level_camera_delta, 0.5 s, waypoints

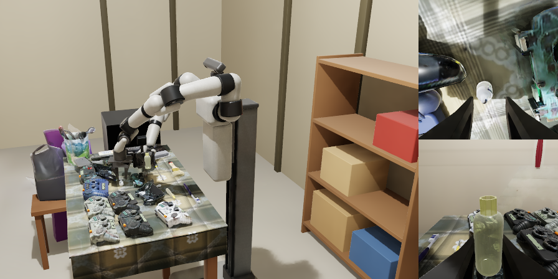R -272 711 1647, 35 -18 -92, -94 1 -35, 25. L -396 792 1673, 1 100 1, 100 -1 6, 32. Base. Camera 830, 0 34 94, 100 0 0

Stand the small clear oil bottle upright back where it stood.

R499500500501501500488 L510380500501514500501 B500500500
